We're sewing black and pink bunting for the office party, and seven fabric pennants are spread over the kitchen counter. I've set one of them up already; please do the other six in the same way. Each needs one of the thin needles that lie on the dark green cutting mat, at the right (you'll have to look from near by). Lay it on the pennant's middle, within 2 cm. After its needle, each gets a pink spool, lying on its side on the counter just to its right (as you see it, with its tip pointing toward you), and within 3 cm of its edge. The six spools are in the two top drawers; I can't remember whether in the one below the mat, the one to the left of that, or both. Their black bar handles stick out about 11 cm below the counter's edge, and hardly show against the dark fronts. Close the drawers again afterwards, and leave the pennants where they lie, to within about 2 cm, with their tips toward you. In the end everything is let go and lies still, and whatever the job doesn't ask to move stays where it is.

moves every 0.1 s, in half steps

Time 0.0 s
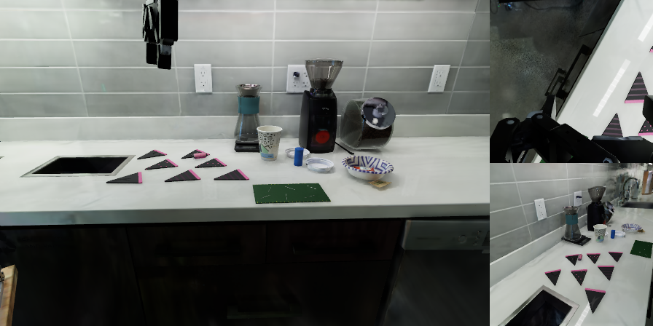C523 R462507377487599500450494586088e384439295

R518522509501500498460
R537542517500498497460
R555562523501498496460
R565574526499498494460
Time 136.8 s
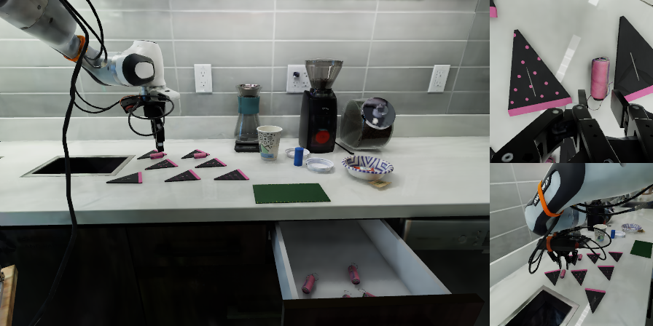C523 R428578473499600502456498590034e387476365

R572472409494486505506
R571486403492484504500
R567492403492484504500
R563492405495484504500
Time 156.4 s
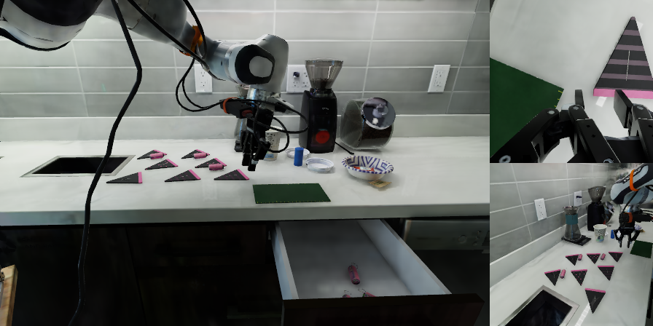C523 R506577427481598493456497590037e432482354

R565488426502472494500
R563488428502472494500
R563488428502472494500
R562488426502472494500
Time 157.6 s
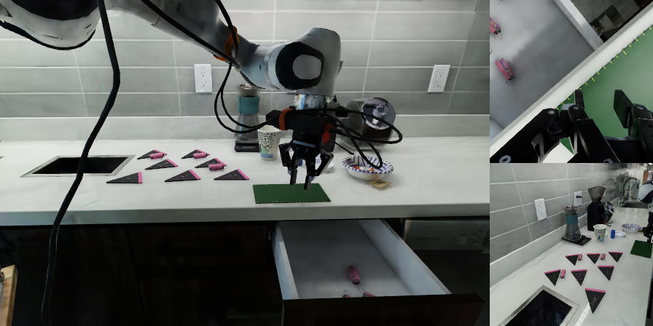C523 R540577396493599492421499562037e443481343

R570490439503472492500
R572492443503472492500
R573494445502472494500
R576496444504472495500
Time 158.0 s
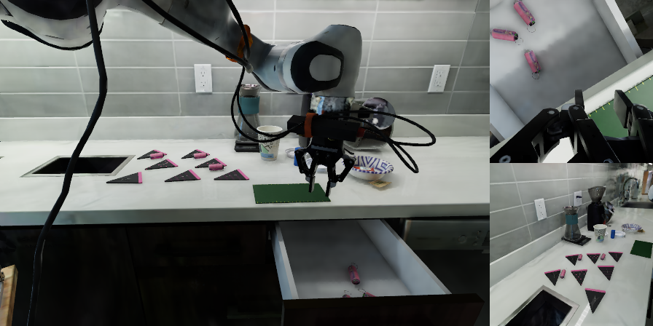C523 R550576386497600493414500550037e446482339

R578510445504472495500
R579522447503472492500
R574542453503472492500
R569554461503472492500
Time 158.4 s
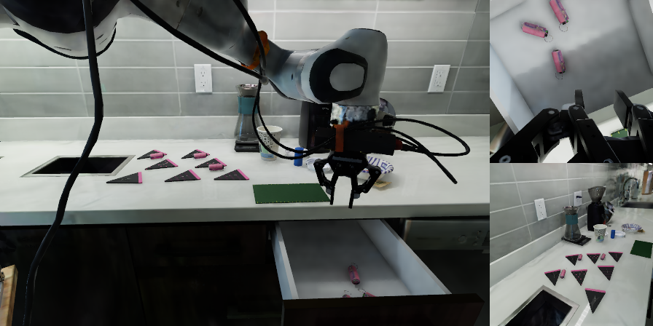C523 R560580377500600495408502538037e451485335

R557568470503472492500
R549576477503470492500
R543582482503470492500
R538584486503472492500
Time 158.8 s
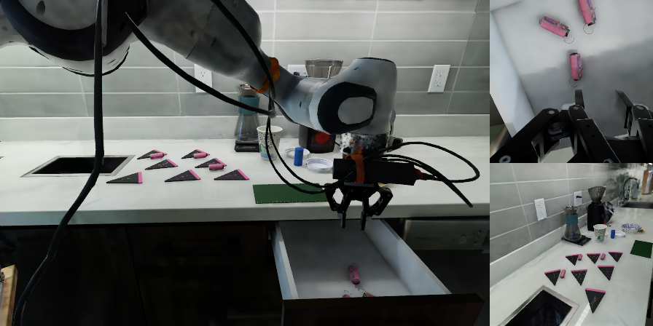C523 R566592373504600497403504524037e455492333

R533584489502476494500
R529586491502482497500
R522558497502488497500
R522552501502494497500
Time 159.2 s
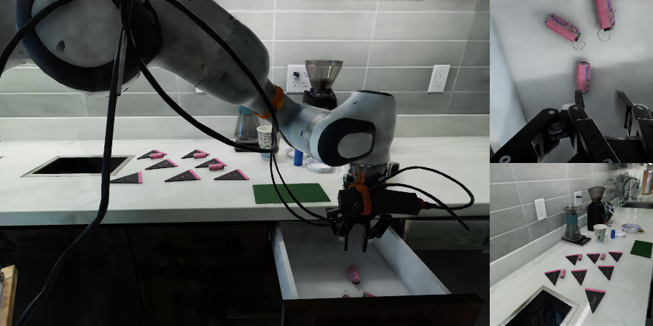C523 R567605371505600498401505516037e458498333

R522546504
R519544504
R519532504
R518530503
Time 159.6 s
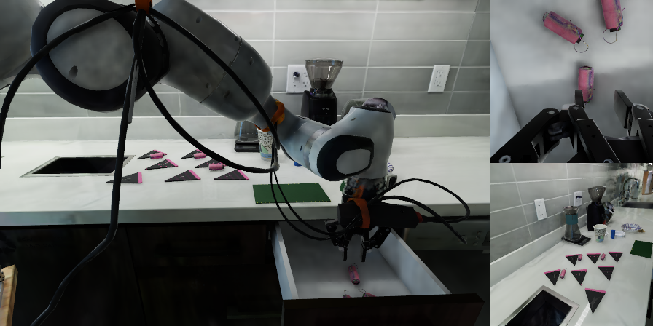C523 R568612371505600498401506515037e459503333

R518524503
R518522503
R518520503
R518520503
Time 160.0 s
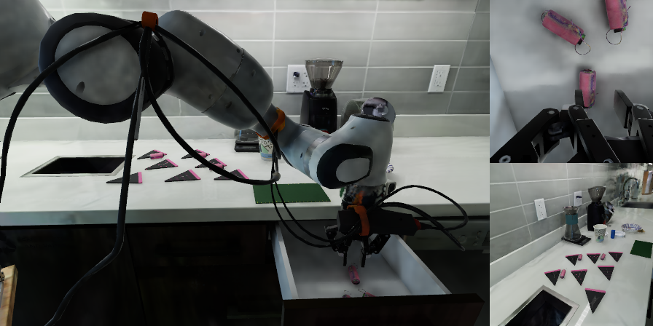C523 R568616371505600498401506515037e460506333

R516518502
R516518502
R516516502
R515510503
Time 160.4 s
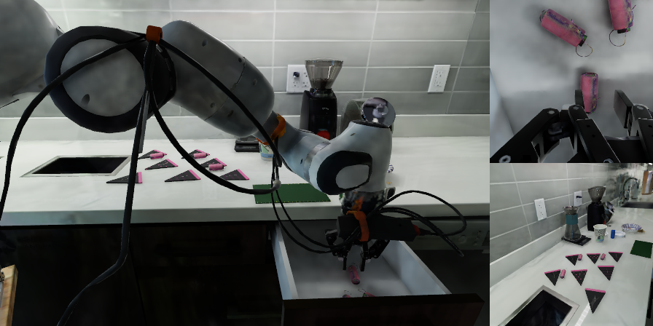C523 R569619371505600498401506515037e460509333

R515504503
R515500503
R513498502
R513498502
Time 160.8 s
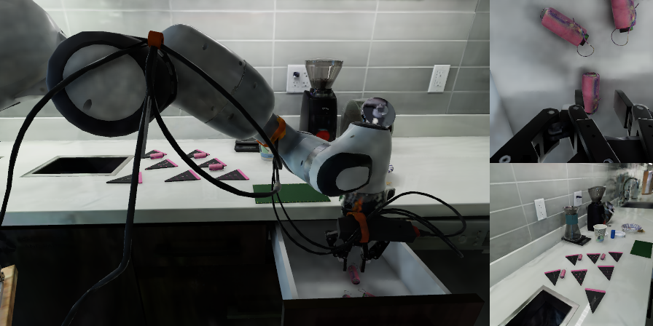C523 R569619371506600498401506515037e461510333

R512498501
R510498500
R507500500
hold
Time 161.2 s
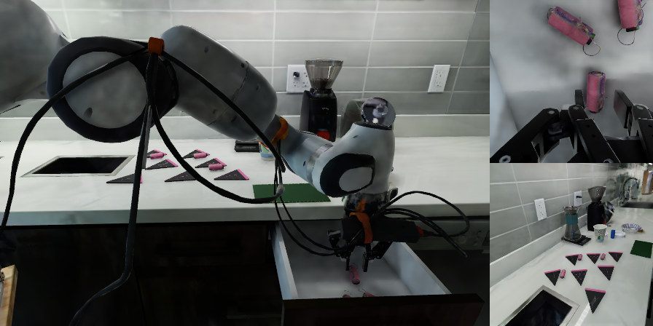C523 R571619371506600499401506515037e461511332

hold
hold
hold
hold
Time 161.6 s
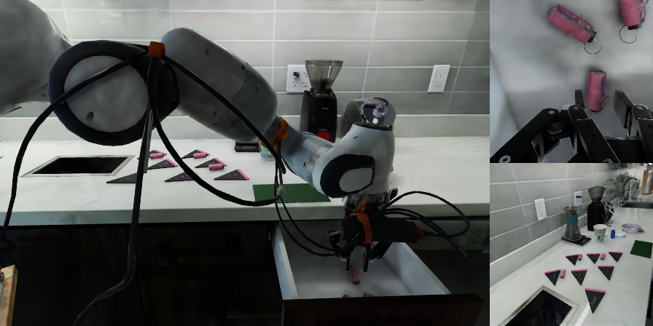C523 R571619371507600500401507515037e462511331

R497498498
R497498498
R497498498
R497498498
R497498498
R498520499
R498544499
R500546500
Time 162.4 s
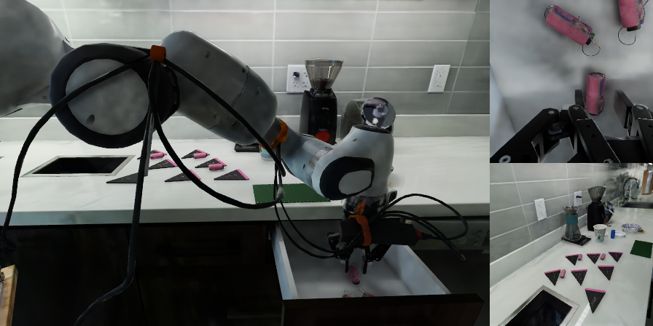C523 R570622371506600499401506515037e462512332

R504542501
R508526503
R510510503
R512502501
